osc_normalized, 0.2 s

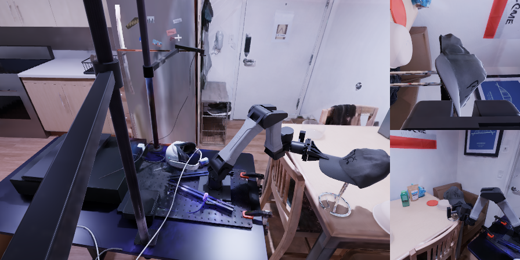R 464 107 250, 92 -39 10, -8 8 99, 3. Camera -4 -630 831, -11 83 -54, 99 13 0

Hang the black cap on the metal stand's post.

[-0.001, 0.001, 0.004, 0.000, 0.000, 0.000, 1.00]
